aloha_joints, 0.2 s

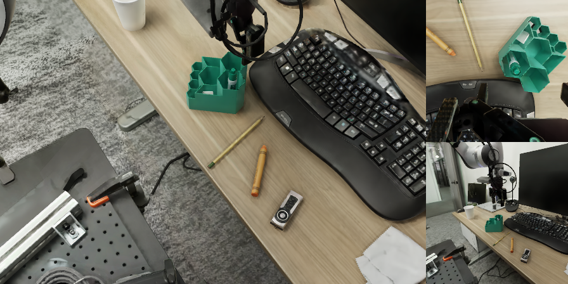R joints 25 29 -8 -101 4 130 15, 627 210 188, 0 0 -100, -1 100 0, 88. Camera 265 -309 886, 27 44 -86, 85 -52 0
[0.437, 0.510, -0.132, -1.761, 0.068, 2.268, 0.264, 1.00]

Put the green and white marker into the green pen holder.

done
